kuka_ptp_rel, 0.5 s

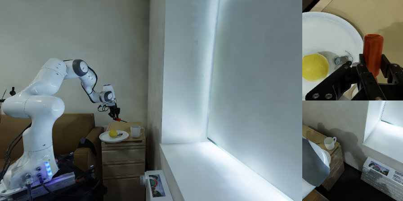R joints 34 41 -13 -94 5 152 108, 706 287 122, 30 4 -95, 95 2 30, 29. Camera -217 -832 496, 79 60 -14, 60 -80 0

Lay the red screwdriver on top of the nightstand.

PTP_REL {A1 -3.16, A2 15.74, A3 0.99, A4 18.72, A5 0.84, A6 -2.99, A7 0.92}
GRIP(0.3)
